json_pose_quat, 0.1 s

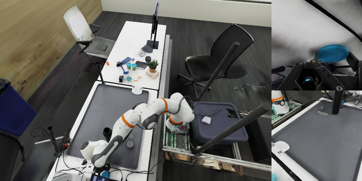R 501 539 11, -40 36 -84, -69 -73 1, 64. Camera 261 591 1258, 11 -59 -80, -98 -19 1
{"arm": {"position": [0.501, 0.539, 0.011], "rotation": [0.098, -0.891, 0.357, 0.264], "gripper": 0.064}}

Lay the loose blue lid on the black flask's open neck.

{"arm": {"position": [0.503, 0.541, 0.009], "rotation": [0.100, -0.891, 0.356, 0.262], "gripper": 0.023}}
